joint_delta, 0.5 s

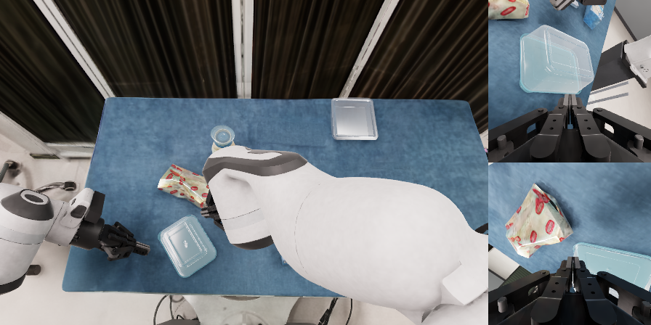R joints 1 16 36 -142 98 159 -48, 378 86 81, 7 65 -76, -83 -39 -41, 2. L joints 55 12 -28 -152 -37 117 62, 282 243 80, -20 -78 -59, -68 -33 66, 1. Camera 189 -20 864, 39 2 -92, 3 -100 -1

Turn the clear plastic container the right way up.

R536604483556579523383498 L483611494528488570515499
